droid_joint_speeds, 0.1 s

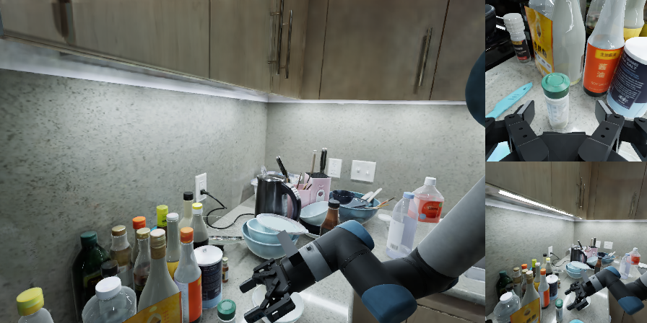R joints -194 -46 113 -174 -33 -69, 651 193 110, 36 77 -52, 90 -43 -1, 75. Camera 286 454 524, 82 -53 -21, -54 -84 3

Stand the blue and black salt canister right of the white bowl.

[-0.12, -0.11, -0.20, 0.35, -0.01, -0.08, 0.00]
